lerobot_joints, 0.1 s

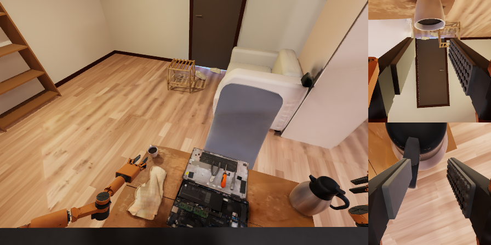R joints 128 -64 -27 -87 -11 130 -120, 334 -699 281, 20 16 -97, 76 -65 5, 36. L joints -92 -64 152 -87 60 38 88, 565 243 134, 85 -23 -47, 29 96 6, 37. Torso joints 120. Base. Camera 55 1 928, 71 0 -70, 0 -100 0
{"right_j1.pos": 127.8, "right_j2.pos": -63.5, "right_j3.pos": -26.6, "right_j4.pos": -87.2, "right_j5.pos": -10.8, "right_j6.pos": 129.7, "right_j7.pos": -119.9, "right_grip.pos": 50, "left_j1.pos": -92.3, "left_j2.pos": -63.8, "left_j3.pos": 152.1, "left_j4.pos": -86.9, "left_j5.pos": 60.1, "left_j6.pos": 38.3, "left_j7.pos": 88.3, "left_grip.pos": 51, "t1.pos": 119.9, "forward.pos": 0.0, "left.pos": 0.0, "turn_left.pos": 0.0}

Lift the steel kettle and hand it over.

{"right_j1.pos": 126.9, "right_j2.pos": -63.7, "right_j3.pos": -23.0, "right_j4.pos": -86.6, "right_j5.pos": -13.5, "right_j6.pos": 129.7, "right_j7.pos": -123.3, "right_grip.pos": 52, "left_j1.pos": -92.3, "left_j2.pos": -63.8, "left_j3.pos": 152.1, "left_j4.pos": -86.9, "left_j5.pos": 60.1, "left_j6.pos": 38.3, "left_j7.pos": 88.3, "left_grip.pos": 53, "t1.pos": 119.9, "forward.pos": 0.0, "left.pos": 0.0, "turn_left.pos": 0.0}
